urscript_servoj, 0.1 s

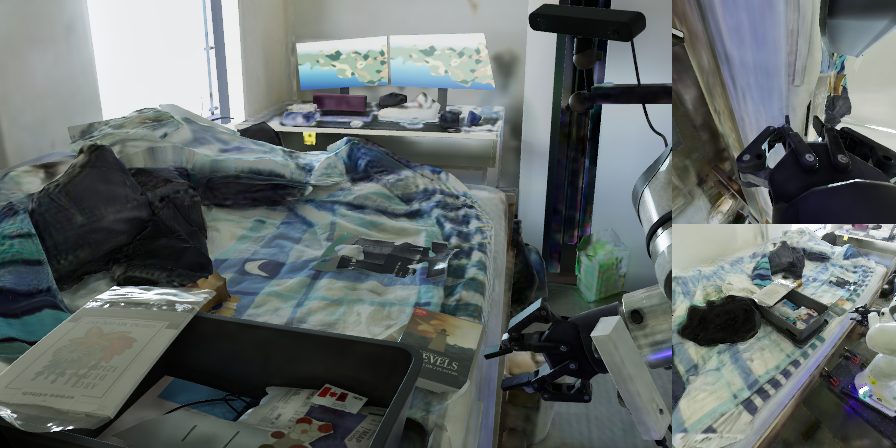R joints -67 -18 1 -174 100 125 -64, 276 -239 50, 86 1 -51, 51 1 86, 43. Camera 206 490 521, 35 -86 -36, -92 -38 0
servoj([-1.1713, -0.3062, 0.0162, -3.0316, 1.7433, 2.1817, -1.1214])
rq_move(129)

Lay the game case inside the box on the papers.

servoj([-1.1611, -0.2895, 0.0164, -3.0084, 1.7389, 2.1707, -1.1077])
rq_move(128)
